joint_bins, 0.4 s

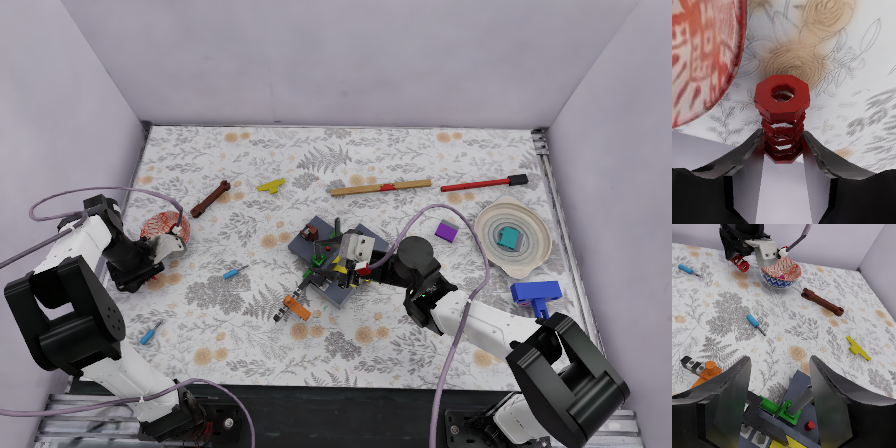R joints 38 95 43 51 -40 -16, 290 56 199, 20 98 -2, 94 -18 27, 47. L joints 26 111 74 -54 0 84, 285 487 32, -2 -1 -100, -84 -53 2, 30. Camera -5 10 909, 46 2 -89, 2 -100 0

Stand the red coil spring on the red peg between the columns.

129 127 127 128 131 128 128 125 121 137 104 136 142 0
